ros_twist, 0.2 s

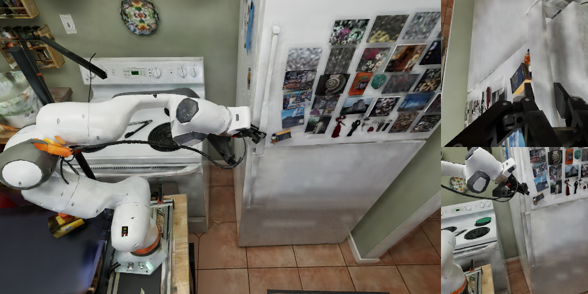R 460 189 341, 74 32 -59, -40 92 0, 28. Camera 242 -431 925, 8 69 -72, 99 -12 0

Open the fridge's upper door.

twist: {linear: {x: 0.030, y: -0.215, z: 0.001}, angular: {x: -0.02, y: 0.02, z: 0.13}}
gripper: {position: 0.027}
